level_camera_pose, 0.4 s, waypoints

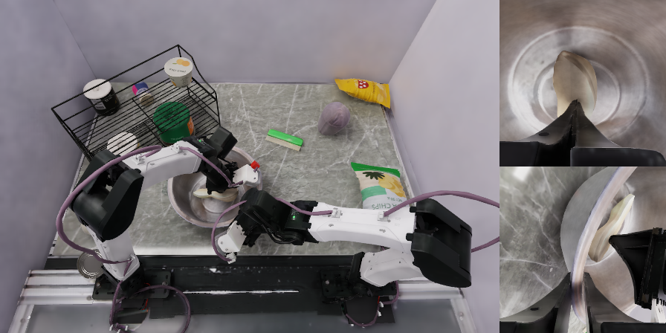R -8 760 291, -61 76 22, -54 -61 58, 15. L -66 812 393, 38 93 0, 0 0 -100, 0. Camera 861, 2 86 51, 100 -2 0
R498690323439576522446439558015 L483703348538593500500500400000

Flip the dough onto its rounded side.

R498690323439576522446439558007 L483696348543590497499498400074
